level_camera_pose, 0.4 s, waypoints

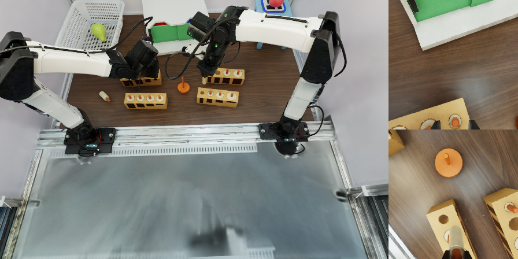R 40 594 486, -20 97 11, 49 0 87, 9. L -181 638 562, 13 68 72, 98 1 -19, 23. Camera 746, 0 92 39, 100 0 0
R510648372480597511549500587009 L455659391513568572598501481023

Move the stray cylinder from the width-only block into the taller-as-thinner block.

R509652368478597510545501589000 L455659391514568572598501481024
